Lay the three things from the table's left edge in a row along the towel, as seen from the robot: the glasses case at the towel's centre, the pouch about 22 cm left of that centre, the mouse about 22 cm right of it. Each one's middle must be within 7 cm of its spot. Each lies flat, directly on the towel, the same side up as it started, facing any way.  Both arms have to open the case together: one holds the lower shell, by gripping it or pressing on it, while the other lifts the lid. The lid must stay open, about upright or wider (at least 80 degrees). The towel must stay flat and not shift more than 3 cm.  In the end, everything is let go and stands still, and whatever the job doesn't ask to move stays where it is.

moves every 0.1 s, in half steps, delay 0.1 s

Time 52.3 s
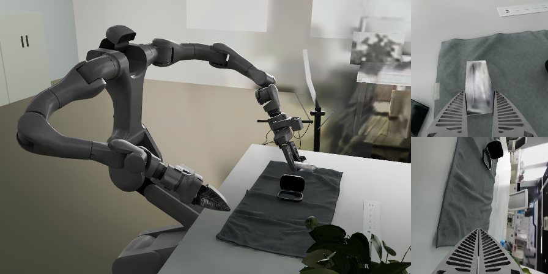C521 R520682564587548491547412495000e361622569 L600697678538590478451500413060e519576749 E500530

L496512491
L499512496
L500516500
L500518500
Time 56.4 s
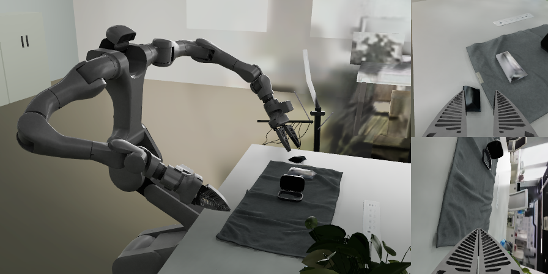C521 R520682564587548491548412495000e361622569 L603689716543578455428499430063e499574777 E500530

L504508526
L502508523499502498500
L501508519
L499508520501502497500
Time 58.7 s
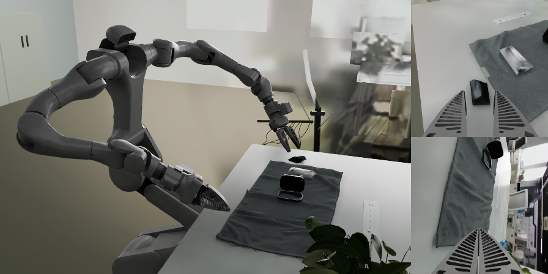C521 R520682564587548491548412495000e361622569 L605692722543577452425500434063e500577776 E500530

L505512492
L505510492
L505510492498498501500
L506510493
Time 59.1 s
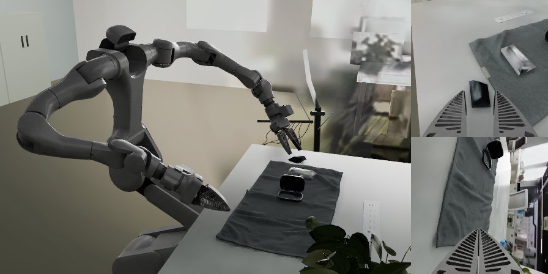C521 R520682564587548491548412495000e361622569 L606695721543577452425500433063e501578775 E500530

L505512496
L505512496
L503514497
L503514497
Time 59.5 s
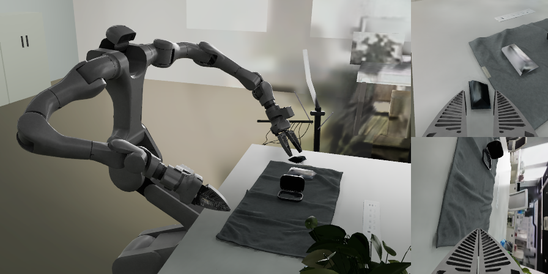C521 R520682564587548491548412495000e361622569 L607697720543577452426500433063e503579773 E500530

L503514497
L504512499
L504512499
L503514497
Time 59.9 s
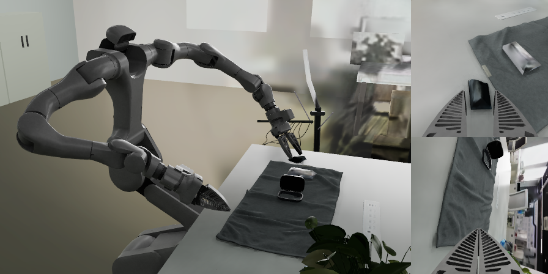C521 R520682564587548491548412495000e361622569 L607700720543577452426500433063e504580772 E500530

L503514497
L503514497e510498488
L502508499e509496490
L500500500500500500500
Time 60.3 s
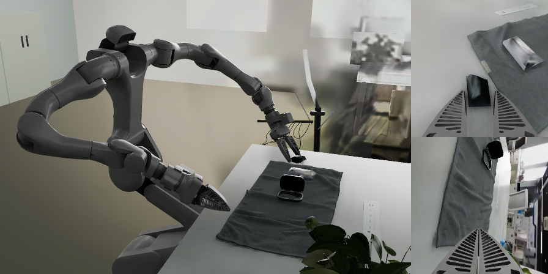C521 R520682564587548491547412495000e361622569 L606704720542577452426499433063e505581770 E500530

L500500500
L500498500
L500496500
L500496500
L500496500
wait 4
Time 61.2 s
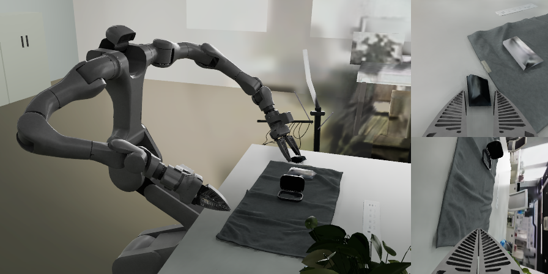C521 R520682564587548491547412495000e361622569 L606703720542577452426499433063e505581770 E500530

hold
L500500500500500500494
L500500500500500500494
L502500499500500500488
L502500499500500500488
L500500500500500500488
